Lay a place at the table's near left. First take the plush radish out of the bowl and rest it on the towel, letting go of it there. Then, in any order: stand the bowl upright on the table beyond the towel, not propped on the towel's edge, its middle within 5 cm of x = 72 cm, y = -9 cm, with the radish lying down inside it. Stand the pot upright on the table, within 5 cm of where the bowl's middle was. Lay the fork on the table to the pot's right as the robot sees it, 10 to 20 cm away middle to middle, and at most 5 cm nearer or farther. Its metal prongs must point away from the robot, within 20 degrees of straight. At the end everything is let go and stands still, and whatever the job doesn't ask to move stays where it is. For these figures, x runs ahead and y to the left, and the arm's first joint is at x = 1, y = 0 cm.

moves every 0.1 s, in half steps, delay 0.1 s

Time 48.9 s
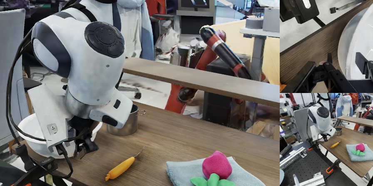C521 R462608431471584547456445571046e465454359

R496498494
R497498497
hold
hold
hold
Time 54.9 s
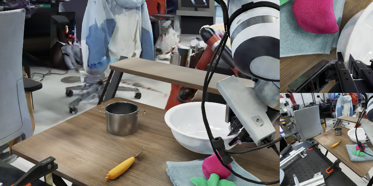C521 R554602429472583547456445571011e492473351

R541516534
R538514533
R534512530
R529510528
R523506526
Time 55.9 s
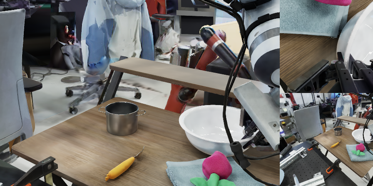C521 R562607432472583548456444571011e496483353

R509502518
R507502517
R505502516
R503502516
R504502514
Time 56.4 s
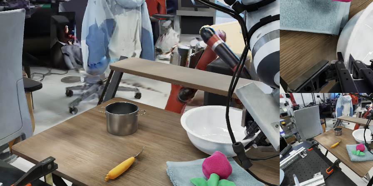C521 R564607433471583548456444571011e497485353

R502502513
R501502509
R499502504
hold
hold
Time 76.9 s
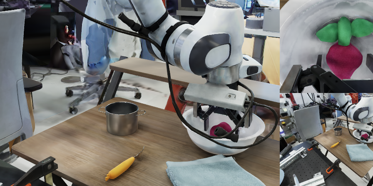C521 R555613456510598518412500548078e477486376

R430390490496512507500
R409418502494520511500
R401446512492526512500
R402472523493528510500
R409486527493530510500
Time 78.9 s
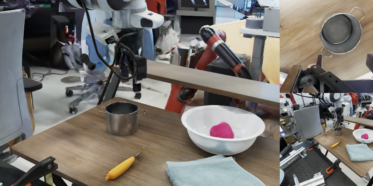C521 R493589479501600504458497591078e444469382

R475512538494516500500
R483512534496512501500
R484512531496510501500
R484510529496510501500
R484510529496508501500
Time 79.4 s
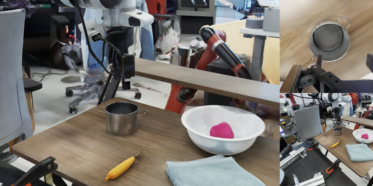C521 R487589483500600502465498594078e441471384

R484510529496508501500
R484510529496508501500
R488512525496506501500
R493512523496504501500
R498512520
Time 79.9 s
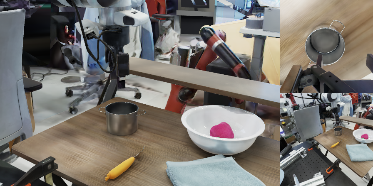C521 R484589484500600501469499595078e440473385

R500512519
R501510517
R501510517
R500508519
R500502521
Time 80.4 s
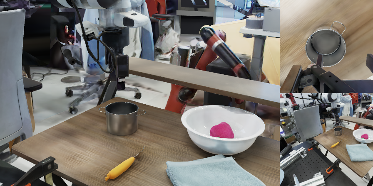C521 R484591484500600499470501595078e440474386

R500496521
R500490515
R499490508
R499494502
hold
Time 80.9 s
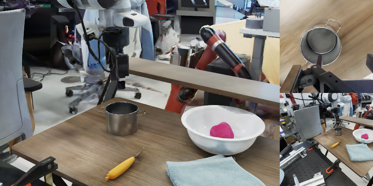C521 R485591487501600499470501595078e440477387

R499500496
R497500495
R499500496
R499500496
R499500496
R499500496
R499500496
R499500496
R499500496
R499498497
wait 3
R503524505502508501464
R508548509502514501464
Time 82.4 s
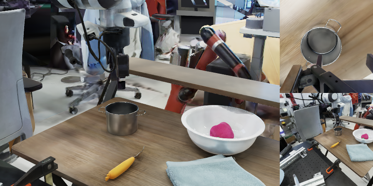C521 R485591487500600499470501596077e440477387

R509548511502514501467
R510562514501514498476
R510564520503514497485
R508562526503514497495
R507548530506510496500
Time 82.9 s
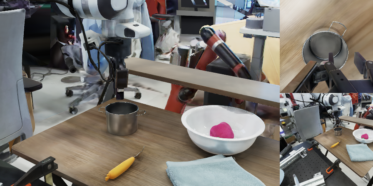C521 R485598485498600497476502597041e441480388

R507542530506508496500
R507538530505506497500
R506534527505504497500
R508534528505504497500
R508530528505504497500
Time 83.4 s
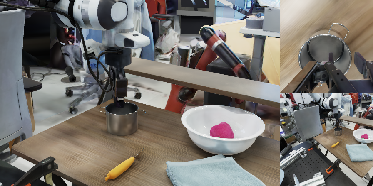C521 R485604485498600497479502598041e441484390

R506530527505504497500
R506532527506504496500
R506532527506504496500
R507526525506504496500
R507520525505504497500
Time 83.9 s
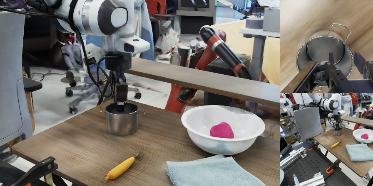C521 R485607485498600498479502598041e442485390

R506516527505504497500
R506512527505504497500
R504512527505504497500
R505514525505504497500
R506514521
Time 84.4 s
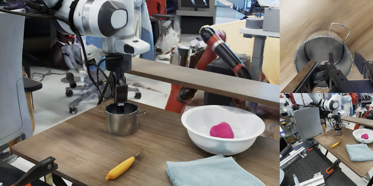C521 R485608486499600498479501598041e442486391

R506512514
R504508508
R501502504
hold
R498494499
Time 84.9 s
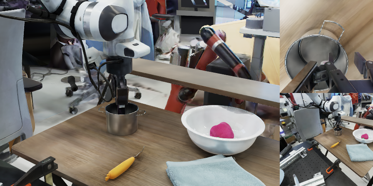C521 R486610488500600500481500598041e442489392

R499494497
R499496496
R500498494
R500498494
R500498494
R500498494
R500498494
R500498494
R499498496
R497498495
R497498495
R497498495
R497496495
R499496496
R499496496
R499496497
R499496497
hold
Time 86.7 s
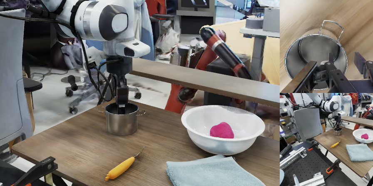C521 R486610488500600500481500598041e442489391

hold
hold
hold
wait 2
R500500500500498500460
R500500500500498500460
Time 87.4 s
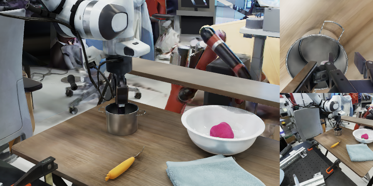C521 R486610488500600500481500598040e442489391

R500500500500500500461
R500500500500500500470
R500500500500500500480
R500500500500500500489
R500500500500500500495
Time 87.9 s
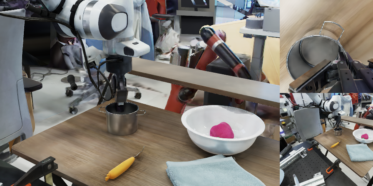C521 R486610488500600500481500598005e442488391

R500502500500500500495
R500502500500500500495
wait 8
R494468494
R487436487
R466432468
R447436449
R434450432
R451466444
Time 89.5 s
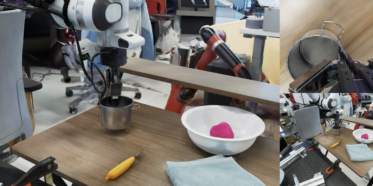C521 R480603485499600499480500598005e439481389

R454478441
R454484439
R447486435504504495495
R461486452504504495495
R457482450504504495495
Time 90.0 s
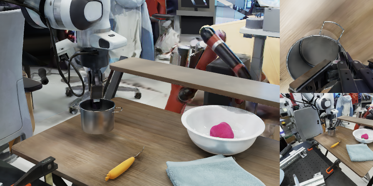C521 R468602474498600498478502598005e433470384

R455480450504506495495
R454480447506506496495
R453488449506506496495
R460494456506506496495
R467498464506506496495
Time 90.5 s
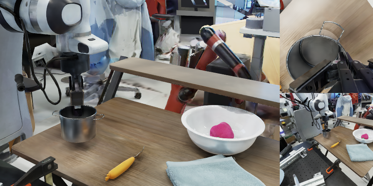C521 R457602463498600497478502597005e428463379

R481496479506506496495
R494500494505506497495
R501504504507506498495
R505508512507506498495
R503510516507506498495
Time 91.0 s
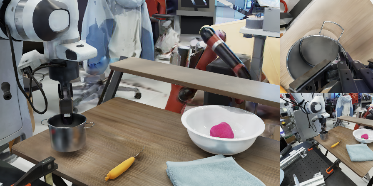C521 R453605457499600496478503597005e425461377

R502512520507506498495
R505514523509506499495
R507518525509506499495
R508520526507506498495
R510516526506506500495
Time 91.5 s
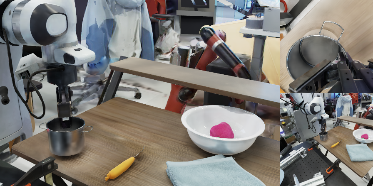C521 R452607455500600497477503597005e425461377

R512512529506508500495
R511508531508508501495
R510504533508506501495
R510504533508506501495
R510504533508506501495
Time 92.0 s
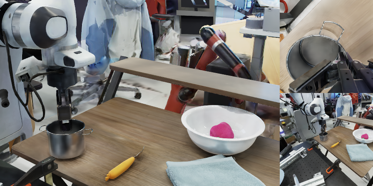C521 R452608455500600497478503597005e425462378

R510504528506506500495
R508504521
R503504516
R499504508
R497502503
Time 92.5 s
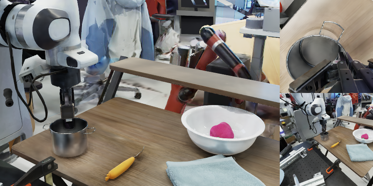C521 R454609458499600500480500598005e426463379

hold
hold
hold
hold
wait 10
R501498498500500500539
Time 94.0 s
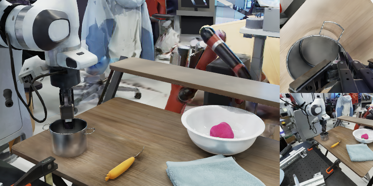C521 R453609459499600500481500598005e426463379

R501498498500500500539
R501498498500500500538
R501498498500500500529
R501498498500500500520
R501498498500498500511
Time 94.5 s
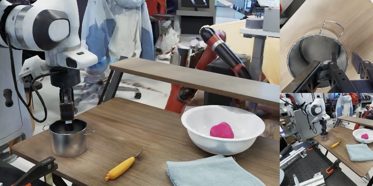C521 R453609459499600500481500598037e426463379

hold
hold
hold
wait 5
R499462497
R498424499
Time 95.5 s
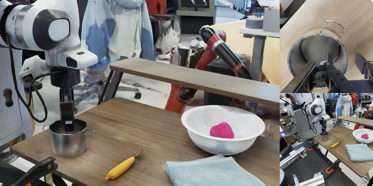C521 R453609459499600500480500598044e426462378

R492380491
R484352478
R475354460496504501500
R467366447495506503500
R473414453495506503500
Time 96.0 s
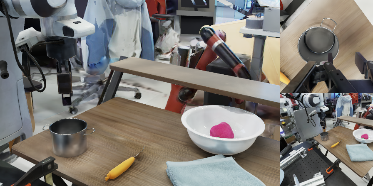C521 R452588459500600502478498598044e425452369

R483456463496504501500
R495486475494504498500
R502502486494504498500
R504506493494504498500
R504502499495504496500
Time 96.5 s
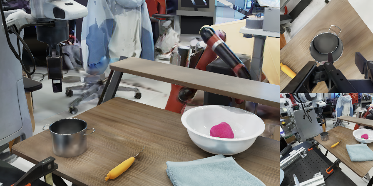C521 R449580454499600502478498598044e426445360

R504500501497504497500
R503500505
R500500506
R502500507
R502500507
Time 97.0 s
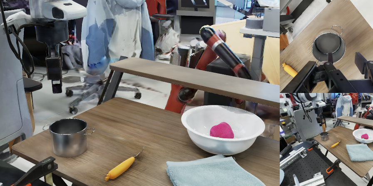C521 R449580453500600500480500598044e426445360

R502500507
R503502505
R501504504
R501506503
R501504503
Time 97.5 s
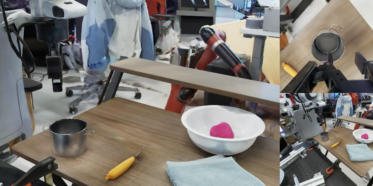C521 R450579454500600500480500598044e426445360

hold
hold
hold
hold
hold
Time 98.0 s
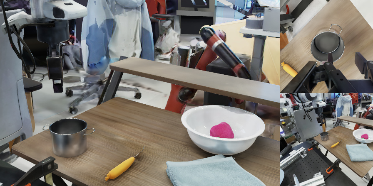C521 R450580454500600500480500598044e426446361

hold
hold
hold
hold
hold
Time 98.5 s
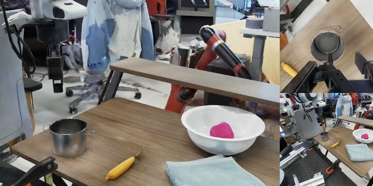C521 R450580454500600500480500598044e426446361

hold
hold
hold
hold
hold
